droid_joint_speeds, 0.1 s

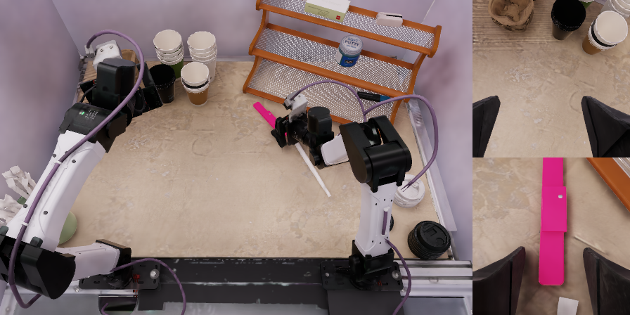R joints 15 119 48 46 -20 -8, 455 -130 19, 74 54 -41, 58 -81 -2, 58. L joints -17 71 75 -41 -25 -27, 345 258 295, 82 19 -54, 31 -94 14, 86. Camera -181 7 971, 48 0 -88, 1 -100 0

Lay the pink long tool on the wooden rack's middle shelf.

[0.01, 0.00, 0.00, 0.00, 0.01, -0.01, 0.32, 0.00, 0.00, 0.00, 0.00, 0.00, 0.00, 0.00]
